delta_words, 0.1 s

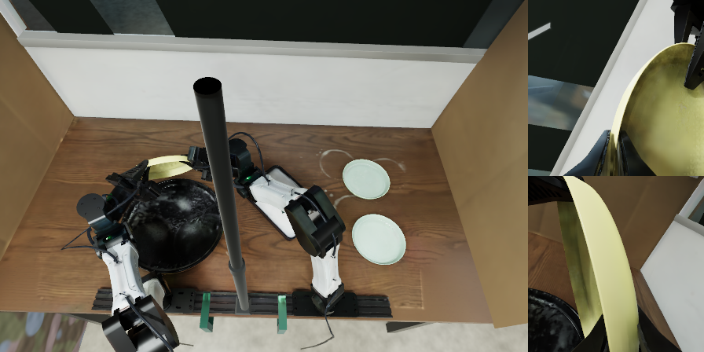R -219 715 523, -97 5 23, 18 -47 86, 15. L -305 664 466, 40 -10 91, 44 89 -10, 6. Camera 987, 2 84 55, 100 -3 0

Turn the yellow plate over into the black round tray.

R right 2 down 4 tipaway 0 close 15 L close 6
